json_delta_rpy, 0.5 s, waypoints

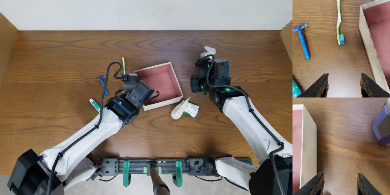R 372 -193 149, 61 11 -78, 19 -98 1, 37. L 303 106 150, 62 15 -77, 5 -99 -15, 37. Camera 62 31 792, 32 0 -95, 0 -100 0

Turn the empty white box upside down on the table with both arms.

{"right": {"position": {"x": 12.0, "y": 46.5, "z": 6.1}, "rotation": {"roll": -1.2, "pitch": 7.3, "yaw": 2.5}, "grip": 0.39}, "left": {"position": {"x": 23.4, "y": -37.1, "z": 3.0}, "rotation": {"roll": -7.6, "pitch": 8.1, "yaw": 9.2}, "grip": 0.39}}
